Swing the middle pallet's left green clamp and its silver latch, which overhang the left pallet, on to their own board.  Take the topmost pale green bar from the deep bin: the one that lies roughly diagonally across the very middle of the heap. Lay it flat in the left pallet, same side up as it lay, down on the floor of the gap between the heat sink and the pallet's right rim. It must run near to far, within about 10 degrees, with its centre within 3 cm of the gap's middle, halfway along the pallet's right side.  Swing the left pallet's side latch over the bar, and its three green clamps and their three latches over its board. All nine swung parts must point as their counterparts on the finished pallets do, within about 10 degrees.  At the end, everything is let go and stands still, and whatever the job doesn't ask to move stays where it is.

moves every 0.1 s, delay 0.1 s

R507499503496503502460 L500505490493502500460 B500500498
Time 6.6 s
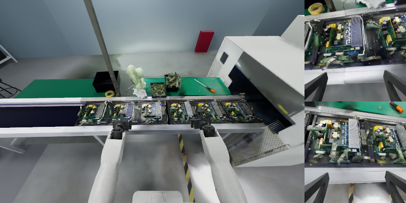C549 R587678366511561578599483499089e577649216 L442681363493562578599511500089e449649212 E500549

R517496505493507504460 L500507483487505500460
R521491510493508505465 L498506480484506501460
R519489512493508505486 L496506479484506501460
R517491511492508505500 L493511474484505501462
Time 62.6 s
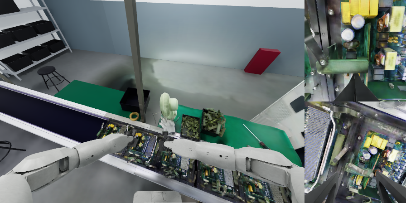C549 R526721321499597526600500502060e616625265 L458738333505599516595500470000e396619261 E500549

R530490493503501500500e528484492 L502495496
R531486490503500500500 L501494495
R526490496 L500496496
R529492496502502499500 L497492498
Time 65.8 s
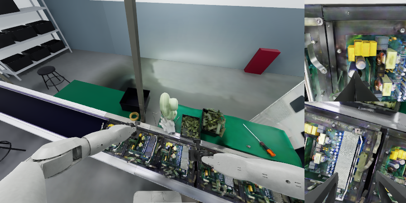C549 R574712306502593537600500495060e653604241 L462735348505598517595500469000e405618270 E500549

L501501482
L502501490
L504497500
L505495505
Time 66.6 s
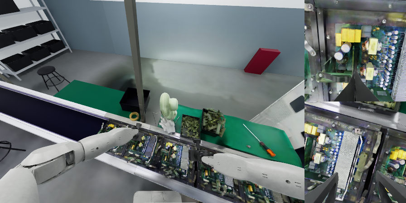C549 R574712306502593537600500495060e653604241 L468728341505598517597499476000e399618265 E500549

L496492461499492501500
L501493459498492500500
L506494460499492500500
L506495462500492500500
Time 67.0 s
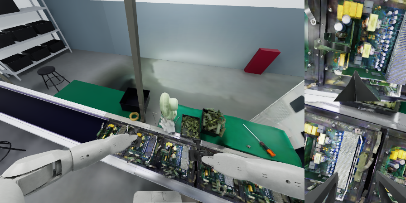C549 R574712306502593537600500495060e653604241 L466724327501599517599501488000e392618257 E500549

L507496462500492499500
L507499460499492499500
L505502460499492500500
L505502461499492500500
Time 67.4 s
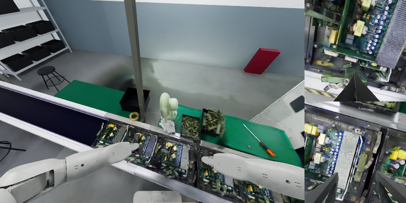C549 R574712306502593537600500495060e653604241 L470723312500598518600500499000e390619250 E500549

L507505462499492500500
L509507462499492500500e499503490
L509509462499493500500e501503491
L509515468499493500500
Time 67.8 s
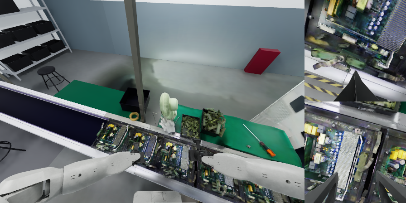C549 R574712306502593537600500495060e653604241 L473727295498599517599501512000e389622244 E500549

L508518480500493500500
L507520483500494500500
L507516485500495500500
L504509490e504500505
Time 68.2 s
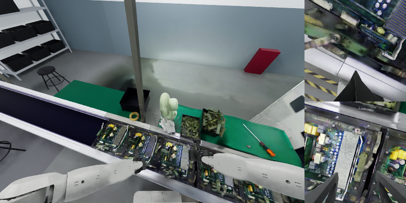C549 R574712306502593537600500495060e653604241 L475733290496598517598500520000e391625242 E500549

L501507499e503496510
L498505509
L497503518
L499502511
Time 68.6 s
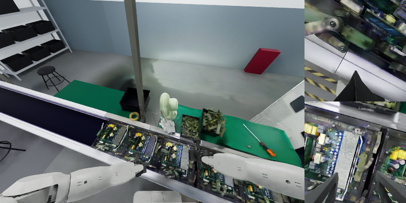C549 R574712306502593537600500495060e653604241 L474737287495599516597501522000e392626243 E500549

L500501505
L501499506
L500499508e501495509
L499499508e501495509
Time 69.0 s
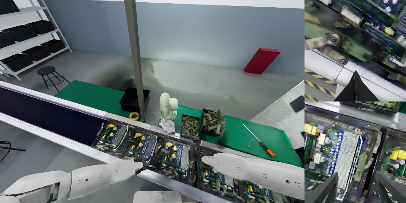C549 R574712306502593537600500495060e653604241 L474738290495599516598501522000e393626244 E500549

L500497509
L501497506
L502499502
L502499501
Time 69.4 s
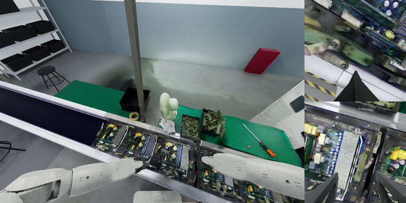C549 R574712306502593537600500495060e653604241 L473738291495599516598501522000e393625246 E500549

L501498501
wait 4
L498497504
L497496507
L496496511
L496497513
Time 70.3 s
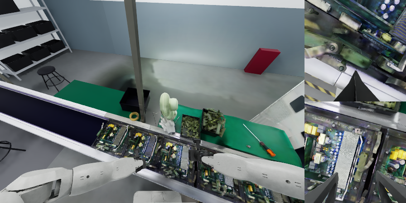C549 R574712306502593537600500495060e653604241 L474737293496599516598501522000e393625246 E500549

L495498514
L495499515
L494498520
L494498523
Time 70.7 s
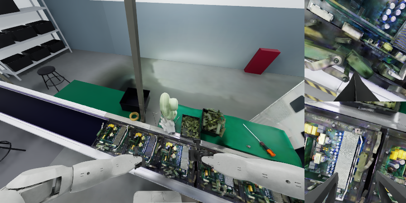C549 R574712306502593537600500495060e653604241 L472738297495599515598501521000e394624248 E500549

L500498525
L506498525
L512498518
L515498512
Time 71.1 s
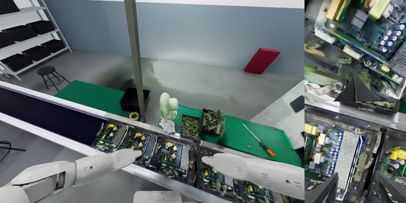C549 R574712306502593537600500495060e653604241 L471738307495598516597502522000e396624252 E500549

L510499506e507497511
L506499504e504495510
L499495508
L494494508
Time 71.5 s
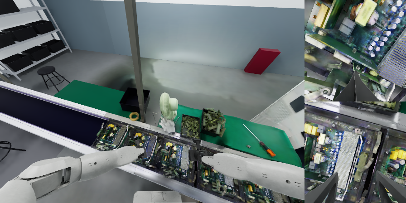C549 R574712306502593537600500495060e653604241 L474737310495599517598501522000e398624255 E500549

L494485503
L495475502
L490476489
L485485476
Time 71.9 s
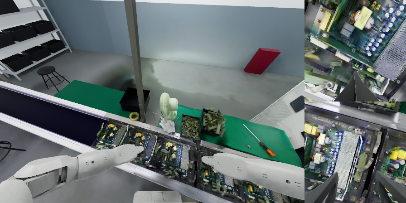C549 R574712306502593537600500495060e653604241 L474731311497599517598499521000e395622255 E500549

L483492469
L482501461
L483504459
L486503465
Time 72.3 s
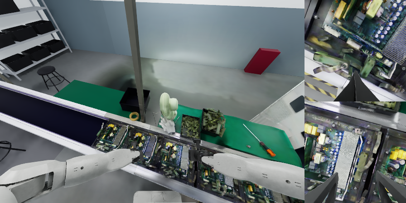C549 R574712306502593537600500495060e653604241 L469728301497598518598499522000e388618250 E500549

L490506477
L494508488
L497513494
L499518497
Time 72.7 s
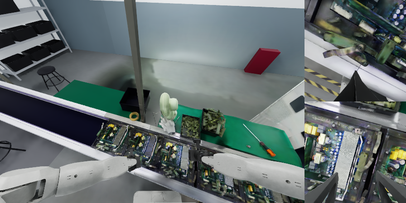C549 R574712306502593537600500495060e653604241 L465731293496598517598501522000e385617246 E500549

L501513501
L502506502
L501501507e503503498
L501499511e503502500
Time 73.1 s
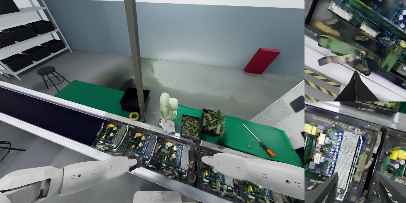C549 R574712306502593537600500495060e653604241 L465735294496598517598501522000e388619246 E500549

L501499513
L503500514
L503497509
L502494504
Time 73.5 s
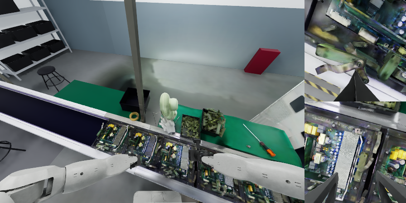C549 R574712306502593537600500495060e653604241 L465736297495599516598501522000e389620247 E500549

L498487498
L496481495
L488481510
L480485525
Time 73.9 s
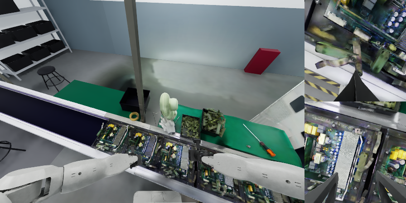C549 R574712306502593537600500495060e653604241 L466731297497599516598499521000e387619247 E500549

L483490522
L484496523
L483503524
L484508518
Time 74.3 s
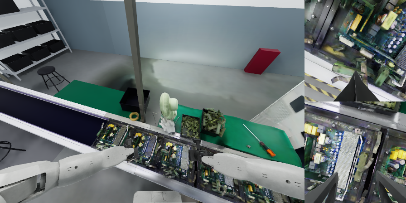C549 R574712306502593537600500495060e653604241 L460728308496598518598500522000e385615249 E500549

L490508511
L500514503
L504520500
L515515495
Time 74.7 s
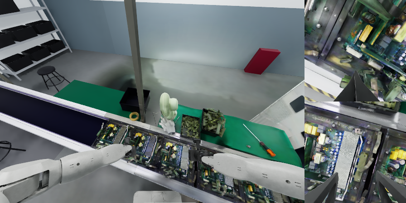C549 R574712306502593537600500495060e653604241 L456733313496598518597500523000e387616250 E500549

L522507490
L521503489
L517501495
L512500501
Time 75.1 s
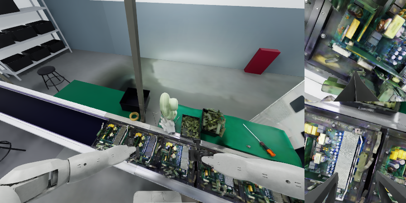C549 R574712306502593537600500495060e653604241 L464736311497598517598499522000e391620252 E500549

L513499500
L512499499
L512499497
L509500497
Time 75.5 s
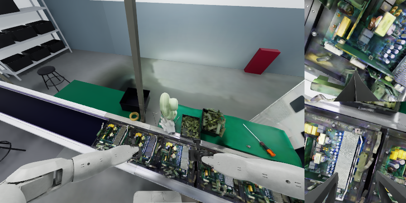C549 R574712306502593537600500495060e653604241 L466736311496598517598500522000e393621253 E500549

L506500496
L506499495e502498504
L507499494e502498504
L507499493
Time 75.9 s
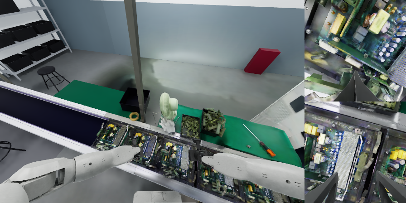C549 R574712306502593537600500495060e653604241 L469737309495598517598501522000e395622254 E500549

L506498496
L504499497
L502499497
L501499498
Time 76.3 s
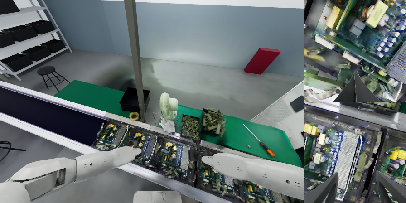C549 R574712306502593537600500495060e653604241 L470737309496598517598500522000e395622254 E500549

L501499498
L501499498
L501499498
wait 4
L503498494
L507498488
L507498492
L505500497
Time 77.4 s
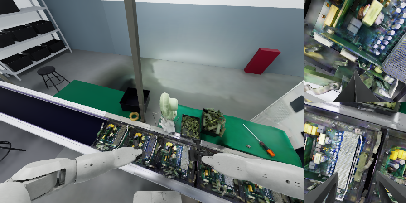C549 R574712306502593537600500495060e653604241 L472735308496598518597500523000e395622254 E500549

L500498502
L497496506
L495487507
L496479505
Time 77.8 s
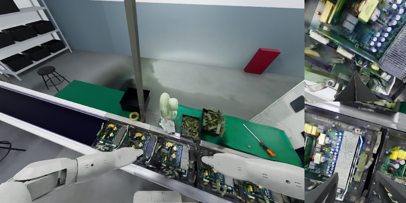C549 R574712306502593537600500495060e653604241 L474735307496598517598500522000e395622254 E500549

L487480493
L475486483
L468492477
L467499473
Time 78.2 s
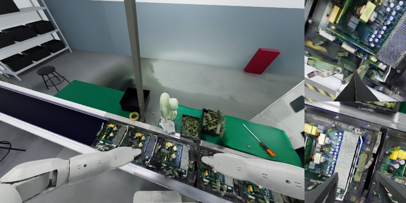C549 R574712306502593537600500495060e653604241 L471727305497598518598499522000e390618252 E500549

L470503470
L475503473
L481505483
L488508491
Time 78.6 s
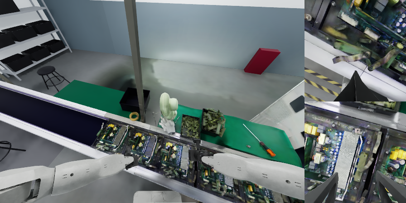C549 R574712306502593537600500495060e653604241 L460729294496599517598500522000e383615246 E500549

L494515497
L499522500
L493516513e507508497
L487506524e503502500
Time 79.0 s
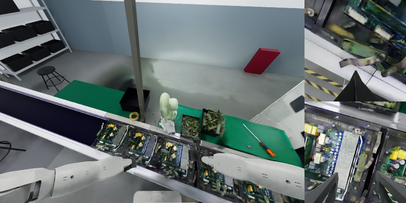C549 R574712306502593537600500495060e653604241 L457735294496598517598501522000e383615244 E500549

L486500526
L487498527
L495497527
L500498527
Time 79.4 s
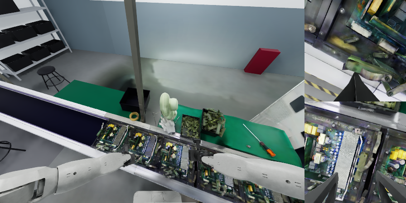C549 R574712306502593537600500495060e653604241 L454737301495599516598501522000e385617245 E500549

L508498525
L513497524
L516497520
L518498517
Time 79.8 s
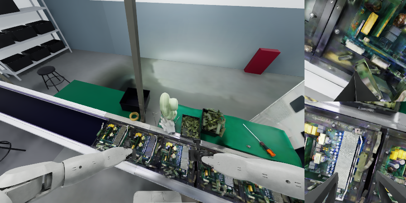C549 R574712306502593537600500495060e653604241 L456737309495599516598501522000e388618249 E500549

L519498513
L519498510
L513498508
L507498508
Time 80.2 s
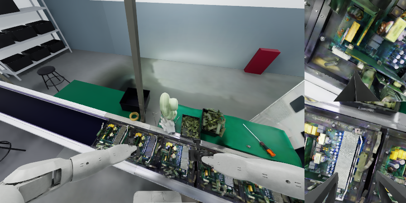C549 R574712306502593537600500495060e653604241 L462737313495599516598502522000e393621253 E500549

L499496508e499493508
L493494508e495490507
L491483510
L493476507
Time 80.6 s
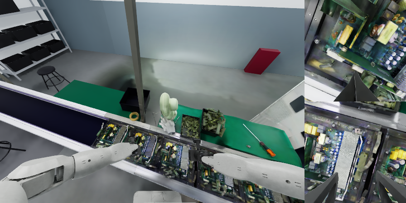C549 R574712306502593537600500495060e653604241 L464735315496599516598500521000e392619255 E500549

L496469502503506500540
L499465500506512500540
L505464497508515500540
L508468491507515500540
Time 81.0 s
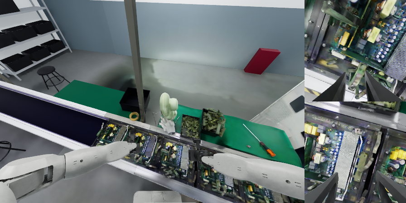C549 R574712306502593537600500495060e653604241 L465724316499597522599499511036e388614255 E500549

L513471488507515500537
L516472487507515500522e489493488
L517473487508515500507e491496487
L518476484507514499500
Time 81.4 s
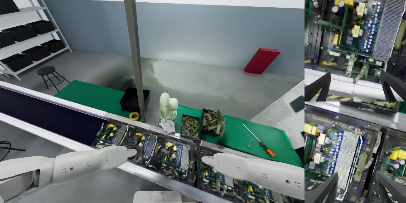C549 R574712306502593537600500495060e653604241 L472712312505594533599499489078e383610252 E500549

L508489485503508500500
L500497493
L496500501
L496499502
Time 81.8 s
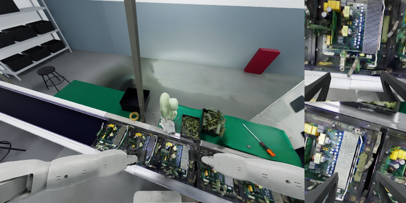C549 R574712306502593537600500495060e653604241 L476708307509593536598499479078e381610250 E500549

L496499502
L497499502
L498499501
hold
